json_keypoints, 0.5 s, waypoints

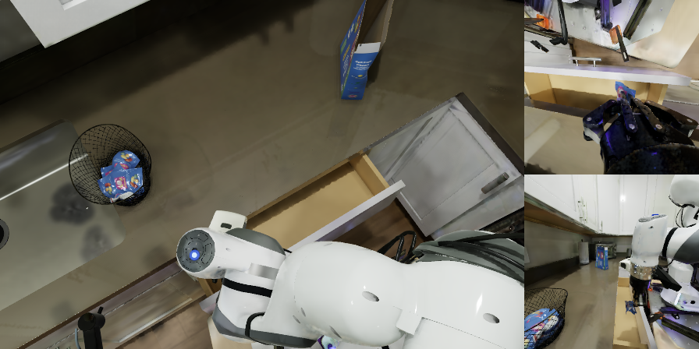R 224 222 5, 6 -20 -98, -26 94 -21, 9. Camera 33 228 1068, 34 -10 -94, -28 -96 0
{"arm": {"points": [216.7, 246.8, 122.7, 228.2, 208.5, 8.6, 220.4, 236.2, 2.3]}}

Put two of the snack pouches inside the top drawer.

{"arm": {"points": [231.1, 247.4, 41.7, 239.7, 214.0, -73.7, 234.5, 233.0, -77.8]}}
